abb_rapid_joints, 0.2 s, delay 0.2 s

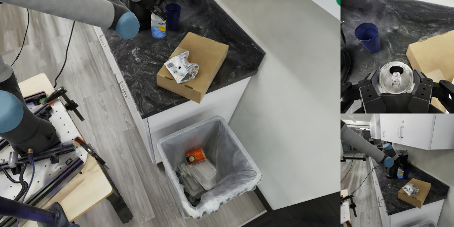R joints -183 -72 109 -162 -85 -7, 671 119 217, 57 5 -82, 9 -100 0, 62. Camera 207 -575 781, 31 41 -86, 80 -60 0
MoveAbsJ [-183.0,-72.0,109.3,-161.8,-85.3,-6.7], vmax, fine, tool0;
g_MoveTo 62.0;

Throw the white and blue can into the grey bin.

MoveAbsJ [-195.7,-82.8,120.5,-158.8,-78.5,-18.4], vmax, fine, tool0;
g_MoveTo 61.6;
